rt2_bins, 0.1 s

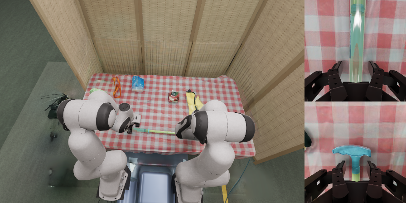R 325 -261 27, -1 0 -100, -100 1 1, 42. L 330 180 28, -2 -3 -100, -100 -3 2, 52. Camera -136 -10 1214, 52 4 -85, 8 -100 1

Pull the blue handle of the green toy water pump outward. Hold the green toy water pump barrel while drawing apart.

0 128 128 142 128 128 128 128 128 128 141 129 129 128 99
